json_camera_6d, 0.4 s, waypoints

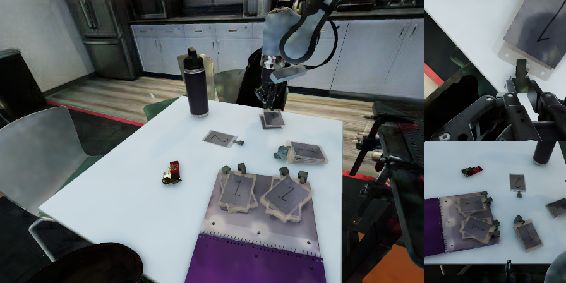R 237 -156 874, 9 76 64, -91 33 -27, 20. Camera 467, -7 -79 -61
{"arm": {"position": [0.237, -0.156, 0.874], "rotation": [0.415, 0.559, -0.717, -0.906, 0.329, -0.268], "gripper": 0.020}}

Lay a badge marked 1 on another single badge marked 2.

{"arm": {"position": [0.231, -0.148, 0.888], "rotation": [0.440, 0.553, -0.707, -0.895, 0.338, -0.292], "gripper": 0.000}}
